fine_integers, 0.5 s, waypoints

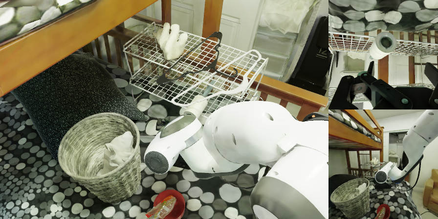R 684 187 245, 79 -42 -45, 46 89 -1, 89. Camera 3 396 1000, 70 -15 -70, -21 -98 0
68430,18718,24535,4801,20006,-3129,8860

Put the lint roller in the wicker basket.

78762,10150,18078,6549,19089,-4224,8860
